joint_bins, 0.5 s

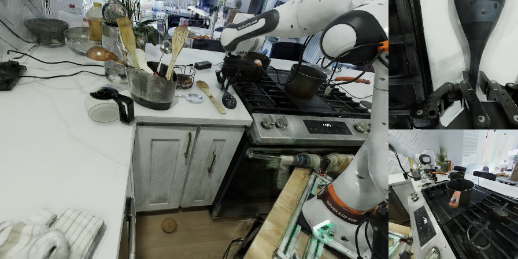R joints 7 29 -30 -95 16 121 15, 639 -215 19, 0 -1 -100, 69 72 -1, 19. Camera 214 620 451, 43 -65 -63, -74 -65 16

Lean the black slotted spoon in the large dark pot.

127 128 129 129 128 127 127 0
